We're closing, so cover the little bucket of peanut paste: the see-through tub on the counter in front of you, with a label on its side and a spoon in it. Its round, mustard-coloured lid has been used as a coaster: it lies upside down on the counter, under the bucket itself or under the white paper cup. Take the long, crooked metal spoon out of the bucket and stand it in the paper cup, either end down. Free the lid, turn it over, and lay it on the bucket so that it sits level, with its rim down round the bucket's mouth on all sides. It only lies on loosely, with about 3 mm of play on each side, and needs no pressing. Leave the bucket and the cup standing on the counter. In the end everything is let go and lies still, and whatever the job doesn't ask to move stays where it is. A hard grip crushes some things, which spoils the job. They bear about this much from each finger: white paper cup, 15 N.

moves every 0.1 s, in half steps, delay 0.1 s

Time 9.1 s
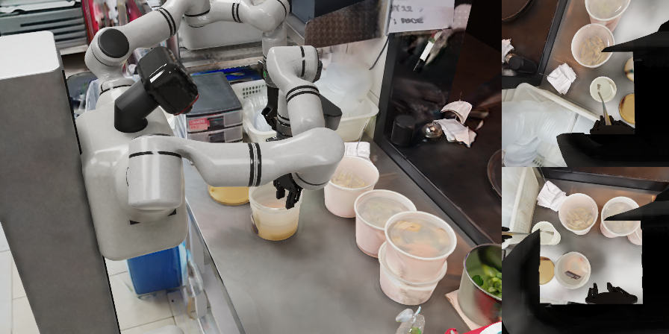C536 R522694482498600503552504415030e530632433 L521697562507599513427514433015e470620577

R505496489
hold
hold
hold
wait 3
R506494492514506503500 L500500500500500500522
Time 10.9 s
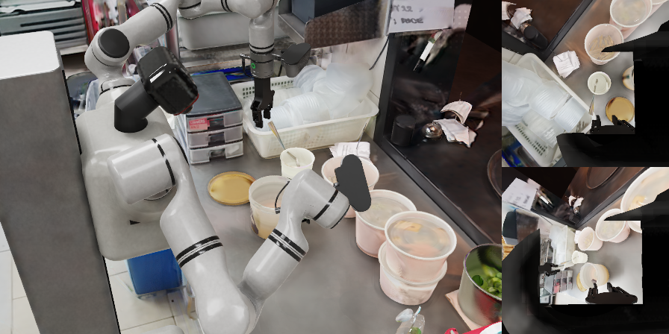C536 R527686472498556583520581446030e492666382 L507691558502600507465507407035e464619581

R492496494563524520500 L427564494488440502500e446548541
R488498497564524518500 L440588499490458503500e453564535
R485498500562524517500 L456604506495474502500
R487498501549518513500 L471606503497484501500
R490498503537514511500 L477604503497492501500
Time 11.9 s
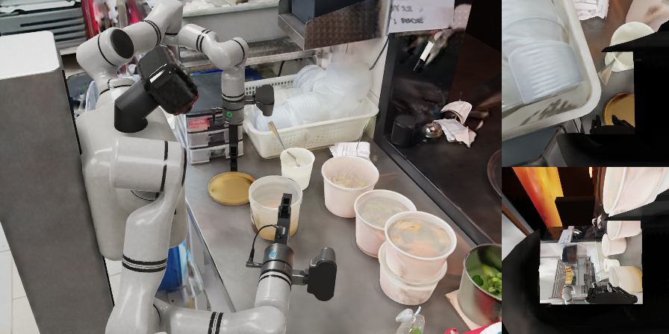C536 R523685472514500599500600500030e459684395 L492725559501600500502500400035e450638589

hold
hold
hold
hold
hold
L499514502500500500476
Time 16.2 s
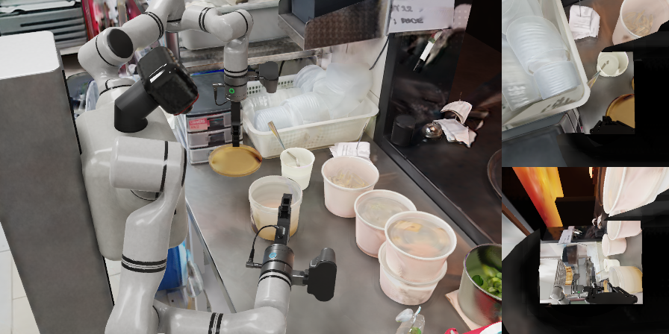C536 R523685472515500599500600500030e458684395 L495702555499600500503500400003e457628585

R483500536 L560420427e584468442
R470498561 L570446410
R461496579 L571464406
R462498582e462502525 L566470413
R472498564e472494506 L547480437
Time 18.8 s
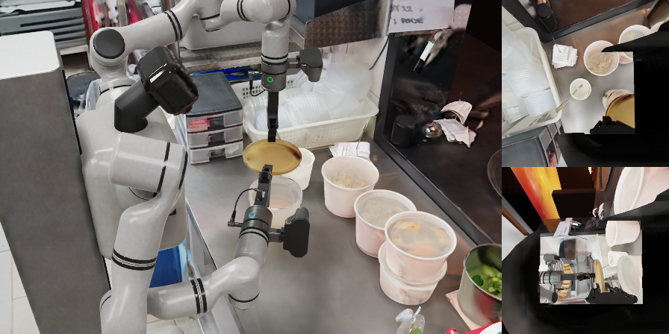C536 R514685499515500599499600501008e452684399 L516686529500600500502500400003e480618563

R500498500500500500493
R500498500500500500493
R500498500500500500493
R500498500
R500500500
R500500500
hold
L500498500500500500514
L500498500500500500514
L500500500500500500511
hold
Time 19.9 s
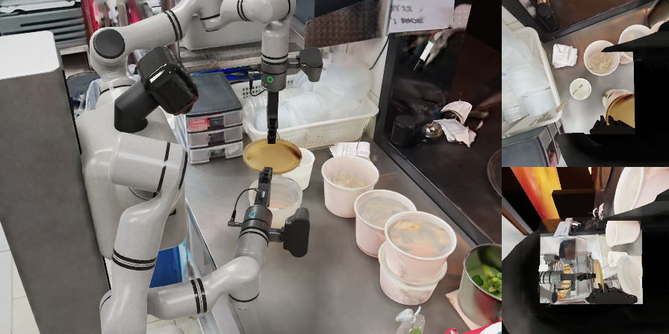C536 R514684499515499599499600501008e452684399 L516686529500600500502500400015e480617563

hold
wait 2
L499484502
L498466504
R500500500495500474493 L488464539
R501500498491498449493e509494484 L478470573
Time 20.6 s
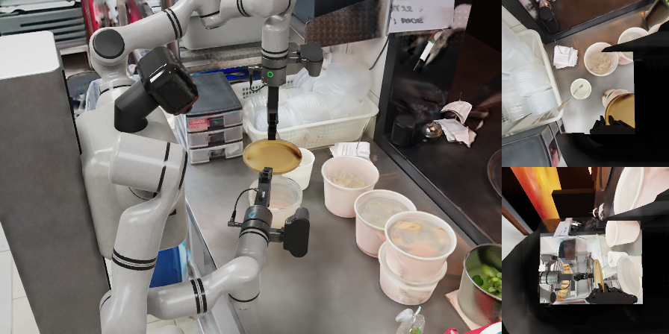C536 R514685499515500599507600499008e452684399 L515681531500600499500499400015e477616566

R500498496486498423493e511494483 L470484604
R501500492481498404493 L468492610
R503500493481496399493 L467496601e437484558
R502500494483496400493 L471496586e442480546
R502500496483496400493 L483494558
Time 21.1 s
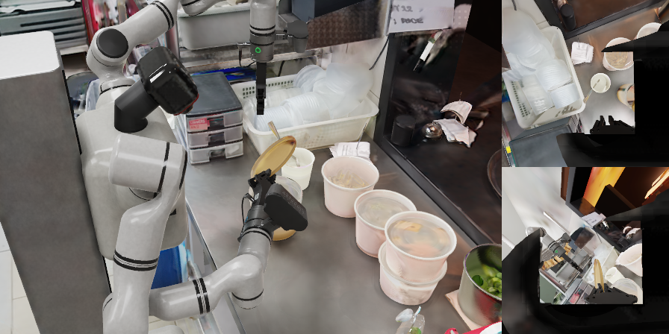C536 R515685497513503599581557487009e453684398 L508678556500600500501500400015e467613578

R500500496481496399493e501496492 L488498540
R502502494481494399493e504494484 L495500517
R503506493480494401493 L498500506
R503508493478494400493
R500508494478492400493 Le494484500
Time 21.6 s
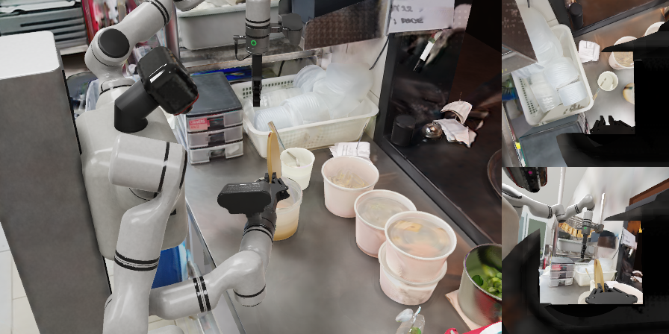C536 R515686496514509599593463490009e453684398 L506678561500600500502500400015e462612581

R503510493476490401493e503494486 Le492482499
R502512494476490401493e504492480 L503496499
R504524495475488403493
R503536497475488408493
R503542503481490430493
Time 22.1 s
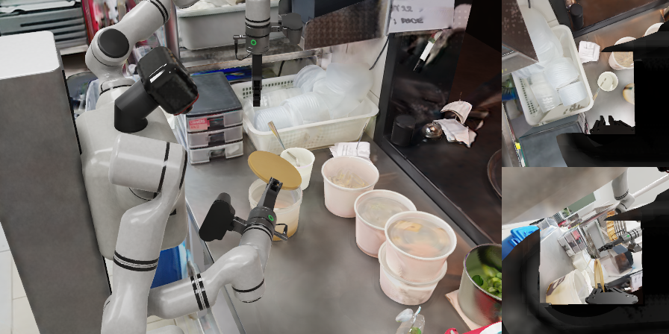C536 R516692495516518597519403515009e453684397 L506678561500600500502500400015e461610581

R501548507487492452493
R500528506495496476493e499496493
R499508502e502494486
hold
hold
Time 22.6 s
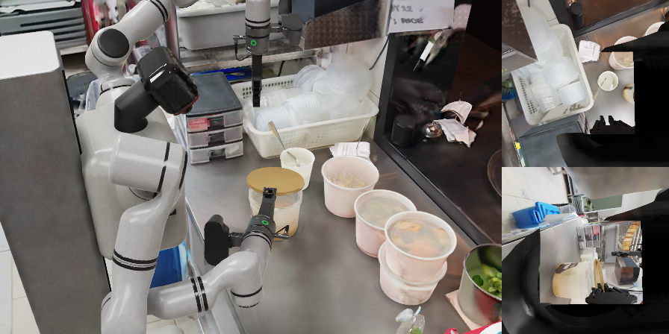C536 R516697495516519597503402519009e452684398 L506678561500600500502500400015e461610581

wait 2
R502510501
R504522502
R501520498502500501493
R498512495506500500493e502492484
R497508492506500500493e502490479
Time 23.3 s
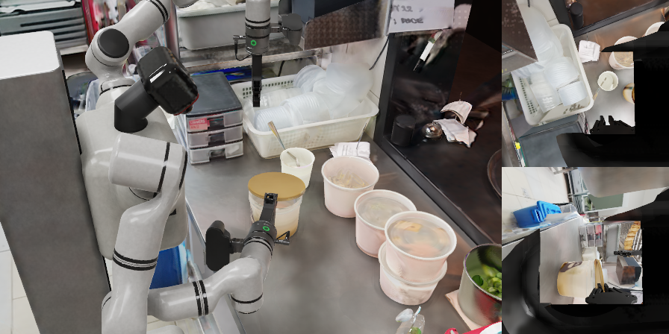C536 R517700495516517597502401517009e452684398 L506678561500600500502500400015e461610581

R499510487506500502493
R499504493
hold
hold
hold
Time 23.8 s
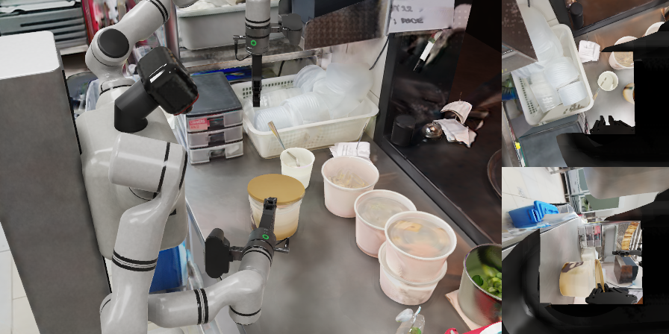C536 R517702493516515598503401515009e452683396 L506678561500600500502500400015e461610581

hold
R498500495500500500514
R498500488500500500508
R499504487500500500505
R499510487
R497516486e501490483
R497518486e501490481
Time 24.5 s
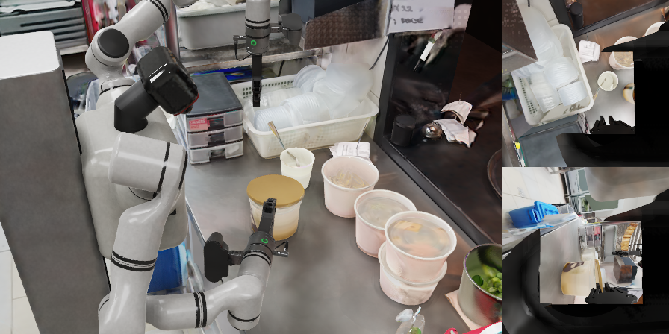C536 R516703491516514598502401514016e452682395 L506678561500600500502500400015e461610581

R494506461
R491492438
R490490435
R489492448
R494496472
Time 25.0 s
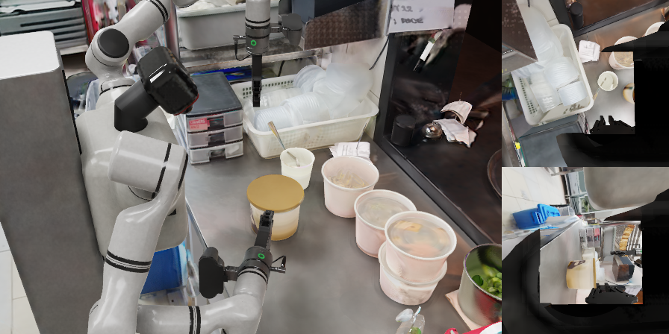C536 R514701479516514598503401514016e450678389 L506678561500600500502500400015e461610581

R497502490
hold
hold
hold
hold
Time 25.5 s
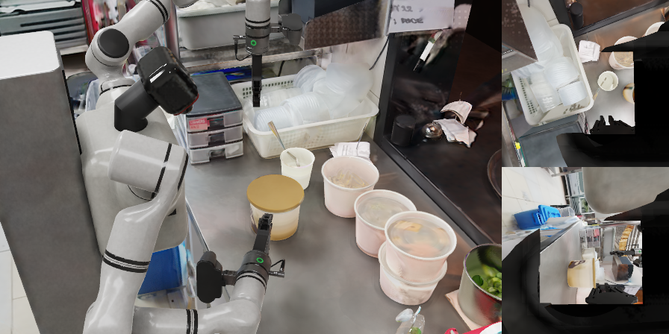C536 R514702478516514598503401514016e449677388 L506678561500600500502500400015e461610581

hold
hold
hold
hold
hold
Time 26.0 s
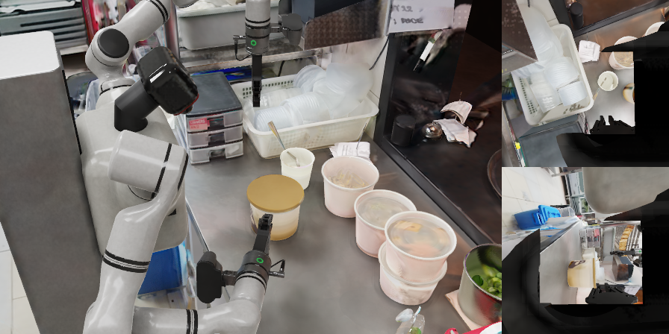C536 R514702477516515598503401514016e449677388 L506678561500600500502500400015e461610581

hold
hold
hold
hold
hold
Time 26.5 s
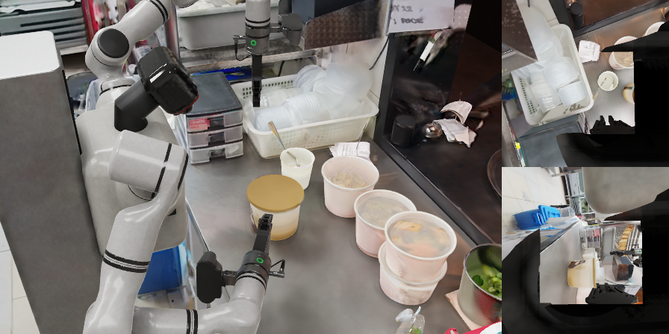C536 R514702477516515598503401514016e449677388 L506678561500600500502500400015e461610581

done
